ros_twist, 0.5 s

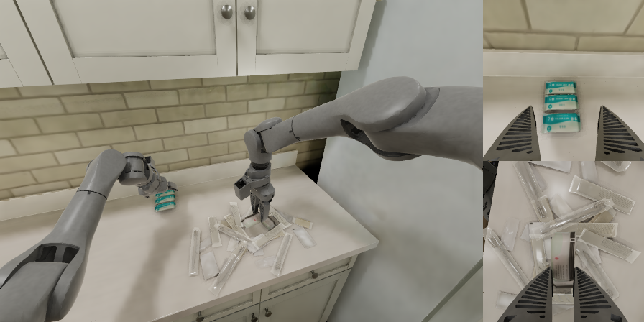R 606 -41 81, 6 -4 -100, 83 56 2, 39. L 729 382 95, 62 12 -78, 28 -96 7, 115. Base. Camera 52 22 651, 86 1 -50, 1 -100 -1

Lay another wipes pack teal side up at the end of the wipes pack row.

right_twist: {linear: {x: -0.035, y: 0.069, z: 0.097}, angular: {x: 0.59, y: 0.03, z: 0.15}}
right_gripper: {position: 0.034}
left_twist: {linear: {x: -0.100, y: -0.076, z: 0.106}, angular: {x: -0.47, y: -0.38, z: -0.28}}
left_gripper: {position: 0.116}
cmd_vel: {linear: {x: 0.000, y: 0.000}, angular: {z: 0.000}}
